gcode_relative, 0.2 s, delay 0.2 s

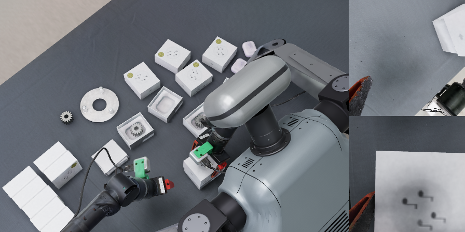R 195 31 81, -3 49 -87, 100 -6 -8, 88. L 218 204 132, -1 -42 -91, -51 -78 37, 91. Camera -81 399 1390, 32 -28 -90, -66 -75 0

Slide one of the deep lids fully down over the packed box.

T1 G91 G1 X-0.1 Y0.3 Z-2.1 A0.0 B0.0 C0.0 S46.2
T2 G91 G1 X0.0 Y0.0 Z0.0 A0.0 B0.0 C0.0 S91.6
